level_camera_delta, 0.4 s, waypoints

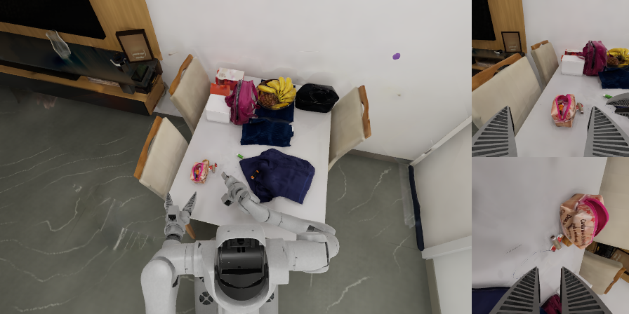R -47 1222 612, -32 62 71, -72 -65 24, 34. L -251 1101 451, -3 36 93, 100 0 3, 119. Camera 1330, 1 86 52, 100 -1 0

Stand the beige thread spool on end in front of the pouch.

R441525557517470447502 L500500500500500500499
